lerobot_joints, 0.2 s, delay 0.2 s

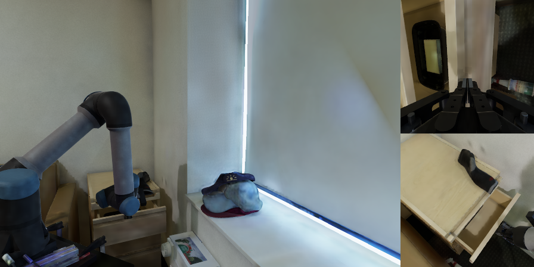R joints -198 -38 125 -189 -59 23, 551 98 -71, 33 44 -84, -51 -66 -55, 1. Camera -392 -802 524, 89 44 -12, 45 -90 1
{"j1.pos": -197.9, "j2.pos": -38.2, "j3.pos": 125.3, "j4.pos": -189.3, "j5.pos": -58.9, "j6.pos": 22.9, "grip.pos": 2}

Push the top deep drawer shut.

{"j1.pos": -192.2, "j2.pos": -27.5, "j3.pos": 115.5, "j4.pos": -203.1, "j5.pos": -48.0, "j6.pos": 35.0, "grip.pos": 1}
